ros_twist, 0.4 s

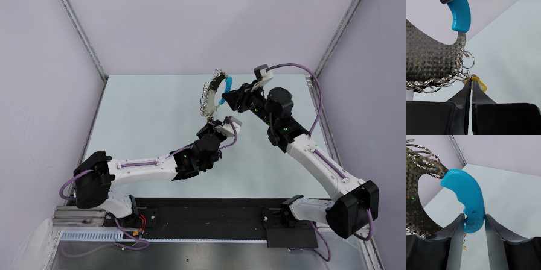R 342 -65 344, 75 66 -2, 61 -71 -35, 27. L 285 -8 264, 97 -24 -8, -24 -79 -56, 2. Camera -192 11 952, 52 2 -85, 1 -100 -1

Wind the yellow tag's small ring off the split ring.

right_twist: {linear: {x: 0.014, y: -0.012, z: 0.005}, angular: {x: -0.04, y: -0.05, z: 0.14}}
right_gripper: {position: 0.000}
left_twist: {linear: {x: 0.001, y: 0.001, z: -0.001}, angular: {x: 0.54, y: -0.24, z: -0.21}}
left_gripper: {position: 0.000}
